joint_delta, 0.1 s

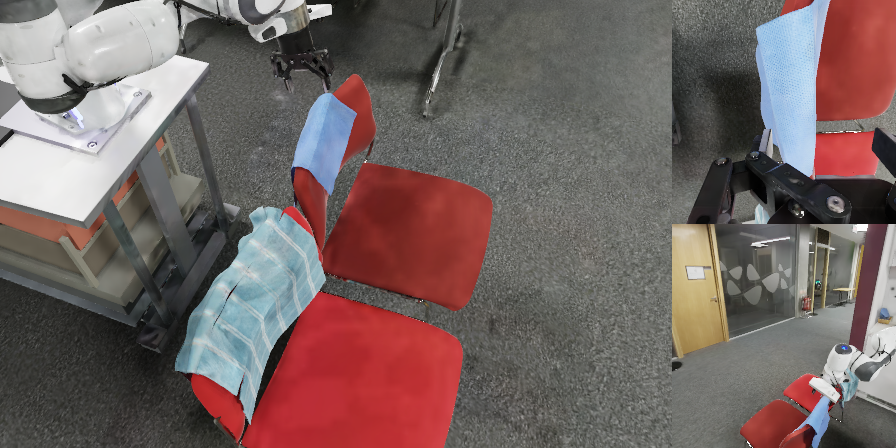R joints 117 -79 -91 -132 -98 100 159, 527 155 866, 26 -5 -96, 97 5 26, 88. Camera 938 -782 1705, -21 56 -80, 94 35 0

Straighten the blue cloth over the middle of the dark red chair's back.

R492526538491544468499500
